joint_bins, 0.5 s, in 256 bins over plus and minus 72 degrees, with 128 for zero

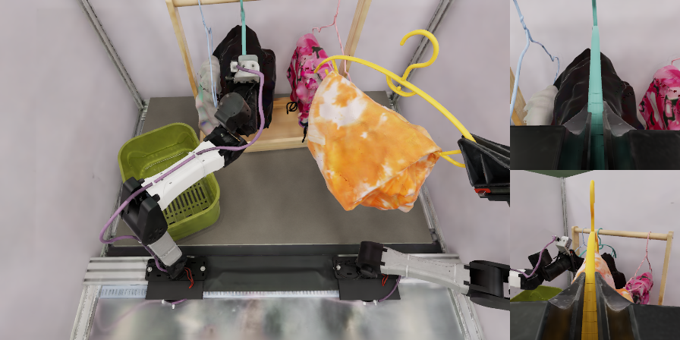R joints 68 23 91 -31 22 -15, 85 -322 591, 63 55 55, 67 -74 -3, 10. L joints -44 95 86 30 -43 16, 439 58 447, 97 1 25, 2 -100 -2, 8. Camera -175 11 973, 49 3 -87, 0 -100 -4

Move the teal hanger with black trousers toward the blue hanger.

128 128 128 128 128 128 0 128 128 128 129 128 128 110
